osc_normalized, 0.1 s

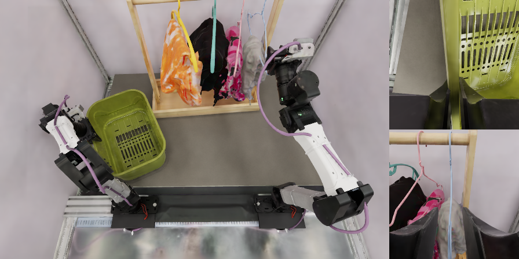R 393 -233 492, 95 5 31, 6 -100 -1, 35. L 253 469 152, 40 -12 -91, 38 -88 28, 10. Camera -175 11 973, 49 3 -87, 0 -100 -4

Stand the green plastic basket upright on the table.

[-0.001, -0.001, 0.003, 0.000, 0.000, 0.000, 0.23, 0.000, 0.000, 0.000, 0.000, 0.000, 0.000, 1.00]
